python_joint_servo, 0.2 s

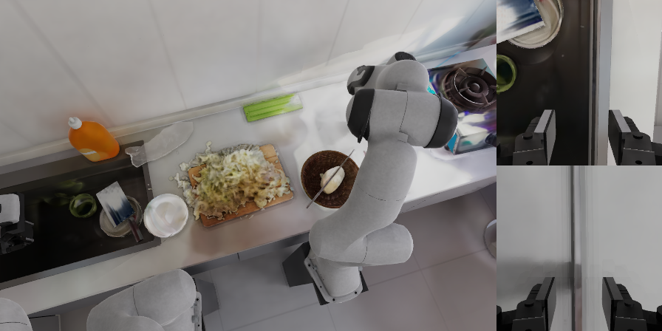R joints -20 30 -16 -117 14 145 -89, 476 -632 252, 0 0 -100, -4 -100 0, 32. L joints 9 -35 33 -143 20 111 74, 270 560 520, 0 0 -100, -100 0 0, 36. Camera -44 32 1372, 36 -11 -93, -28 -96 0
right.servo_j([-0.350, 0.523, -0.284, -2.045, 0.251, 2.532, -1.556])
right.gripper.move(0.032)
left.servo_j([0.149, -0.612, 0.576, -2.500, 0.348, 1.944, 1.289])
left.gripper.move(0.036)

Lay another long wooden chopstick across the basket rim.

right.servo_j([-0.351, 0.544, -0.277, -2.047, 0.258, 2.557, -1.557])
